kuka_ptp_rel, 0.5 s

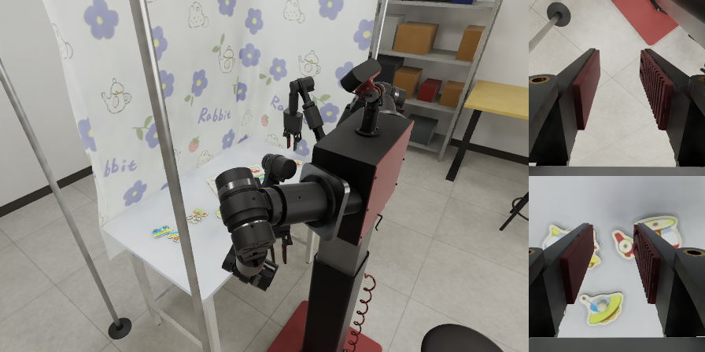R joints -70 84 140 -116 -4 132 63, 467 -508 87, 8 -17 -98, -100 0 -8, 31. L joints 54 114 -45 -114 -44 142 -67, 97 168 61, -22 15 -97, -67 -74 4, 31. Camera -304 806 931, 49 -67 -56, -81 -59 0

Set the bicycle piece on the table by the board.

R: GRIP(32.3)
L: PTP_REL {A1 -1.17, A2 -0.09, A3 -2.30, A4 2.43, A5 2.83, A6 -1.39, A7 -0.01}
L: GRIP(32.5)
